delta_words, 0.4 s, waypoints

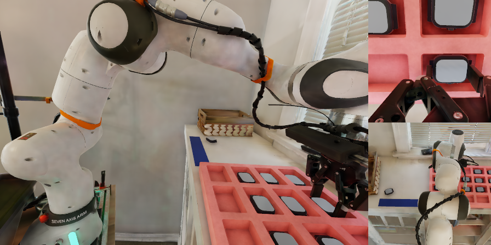R 357 251 286, 0 100 -1, -1 1 100, 55. Camera 286, 2 26 97, 100 -7 0

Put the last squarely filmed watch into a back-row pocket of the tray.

R left 2 up 3 away 1 tipaway 0 open 12
